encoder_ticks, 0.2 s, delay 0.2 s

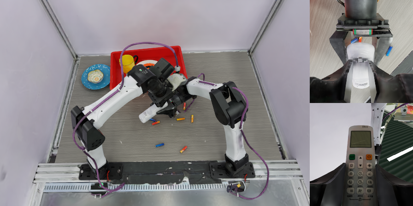R joints 31 120 81 -50 -84 90, 242 38 176, -50 86 -10, -86 -51 -1, 47. L joints -48 102 107 -70 3 11, 254 16 216, 24 -34 -91, -86 -51 -3, 26. Camera -176 18 947, 50 3 -86, -1 -100 -4
2396,3418,2966,1483,1095,3072,47,1499,3207,3260,1254,2077,2168,26

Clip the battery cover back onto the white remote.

2396,3418,2965,1483,1095,3073,36,1501,3207,3258,1255,2077,2166,41
